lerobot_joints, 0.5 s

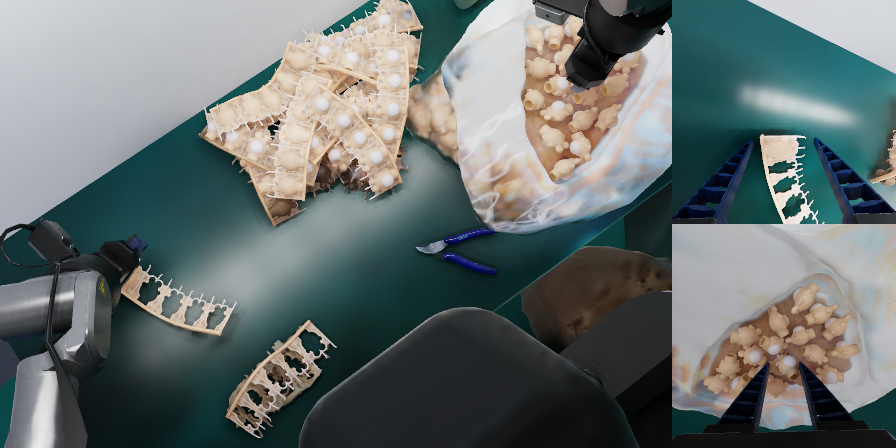R joints -36 -84 52 -63 -98 63 -123, 310 -559 148, 1 0 -100, 34 -94 0, 42. L joints -52 28 -51 -50 -121 -50 -133, 492 149 31, 28 -17 -95, 26 -93 24, 82. Camera 139 7 1182, 19 -14 -97, -58 -81 0
{"right_j1.pos": -35.6, "right_j2.pos": -83.6, "right_j3.pos": 51.8, "right_j4.pos": -63.0, "right_j5.pos": -97.8, "right_j6.pos": 62.5, "right_j7.pos": -122.8, "right_grip.pos": 41, "left_j1.pos": -51.9, "left_j2.pos": 27.8, "left_j3.pos": -51.3, "left_j4.pos": -50.1, "left_j5.pos": -121.2, "left_j6.pos": -50.2, "left_j7.pos": -133.1, "left_grip.pos": 81}

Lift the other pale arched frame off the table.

{"right_j1.pos": -35.6, "right_j2.pos": -83.6, "right_j3.pos": 51.8, "right_j4.pos": -63.0, "right_j5.pos": -97.8, "right_j6.pos": 62.5, "right_j7.pos": -122.8, "right_grip.pos": 42, "left_j1.pos": -52.2, "left_j2.pos": 26.3, "left_j3.pos": -51.1, "left_j4.pos": -46.9, "left_j5.pos": -120.8, "left_j6.pos": -48.9, "left_j7.pos": -131.6, "left_grip.pos": 27}
